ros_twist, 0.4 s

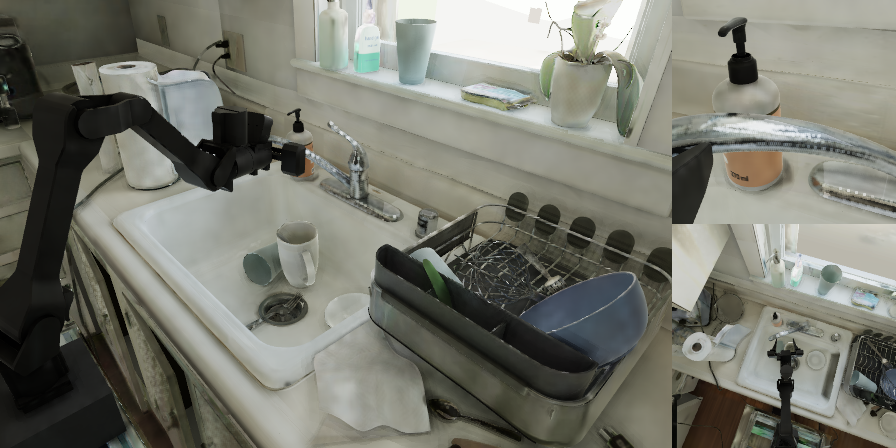R 561 186 153, 92 35 -15, 36 -93 0, 86. Camera 21 -590 533, 57 63 -52, 75 -67 0

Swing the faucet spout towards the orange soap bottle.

twist: {linear: {x: 0.039, y: 0.033, z: 0.000}, angular: {x: 0.00, y: 0.00, z: 0.00}}
gripper: {position: 0.086}
